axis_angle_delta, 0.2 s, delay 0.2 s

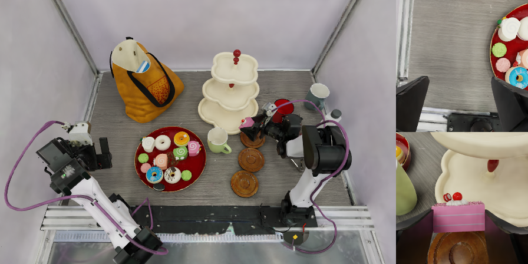R 368 -180 83, 59 79 -15, 80 -60 -5, 62. L 164 377 211, 76 6 -65, 9 -100 1, 86. Camera -176 13 961, 50 2 -87, 1 -100 -2

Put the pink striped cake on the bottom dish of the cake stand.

right position: 5.3 -0.6 0.8; rotation: 0.44 -0.75 -0.49 7.6; gripper: 4.6
